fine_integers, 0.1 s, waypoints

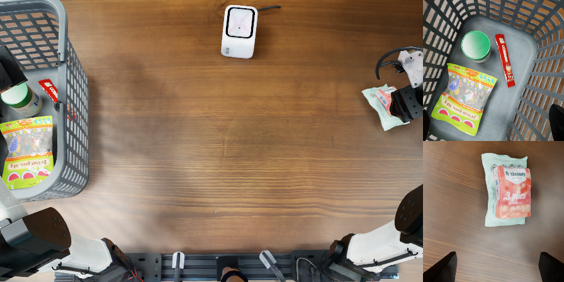R 339 -411 168, 21 -7 -98, 34 -93 14, 69. L 337 431 308, 39 22 -89, 46 -89 -2, 91. Camera 30 29 904, 30 0 -95, -2 -100 -1
33925,-41086,16756,29744,5412,2960,6863,33677,43124,30753,-28597,-6847,-6672,9059

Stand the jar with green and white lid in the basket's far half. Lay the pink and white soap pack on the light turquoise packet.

33890,-41151,16751,29841,5436,2793,6978,33884,42297,31712,-28797,-6543,-6812,9086
